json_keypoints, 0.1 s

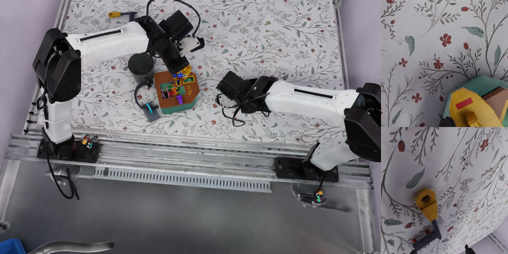R 241 -194 73, 59 -17 -79, 80 28 53, 40. L 319 48 79, 20 -27 -94, -84 -54 -3, 0. Camera -154 -21 854, 31 2 -95, 8 -100 1
{"right": {"points": [170.5, -173.7, 168.4, 216.9, -202.9, 57.5, 264.9, -185.9, 89.3]}, "left": {"points": [295.0, 80.4, 191.8, 311.0, 42.4, 78.7, 327.8, 53.3, 79.2]}}

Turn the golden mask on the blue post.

{"right": {"points": [170.5, -173.7, 168.4, 216.3, -203.0, 57.1, 265.4, -185.8, 89.7]}, "left": {"points": [287.4, 70.2, 198.8, 298.1, 29.4, 86.0, 315.6, 39.1, 85.9]}}
